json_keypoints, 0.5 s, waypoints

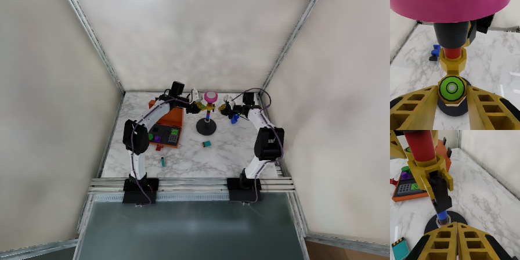R 420 -165 202, 34 84 -41, 93 -38 0, 0. L 405 -45 245, 13 -87 -47, -99 -14 0, 32. Camera -172 13 969, 50 -2 -87, -1 -100 2
{"right": {"points": [378.8, -266.6, 251.6, 410.6, -161.5, 202.0, 429.2, -169.1, 201.9]}, "left": {"points": [389.5, 59.5, 301.4, 379.3, -49.1, 245.1, 430.4, -41.6, 245.1]}}

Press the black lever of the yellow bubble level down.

{"right": {"points": [378.8, -268.6, 253.0, 409.2, -163.0, 203.8, 427.8, -170.3, 203.7]}, "left": {"points": [389.6, 59.6, 301.4, 395.0, -46.7, 245.1, 414.8, -43.9, 245.1]}}
